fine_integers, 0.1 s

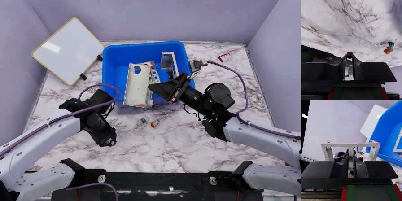R 266 20 262, 52 84 15, 42 -10 -90, 15. L 137 188 57, 2 -8 -100, 66 -75 7, 20. Camera -24 32 715, 47 0 -89, 1 -100 1
26645,1983,26241,-14638,1003,-8007,1538,13728,18791,5739,28659,10801,-113,2022

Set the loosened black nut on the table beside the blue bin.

27111,2004,27397,-14126,1117,-8640,0,12993,19868,2851,29500,11262,-242,0
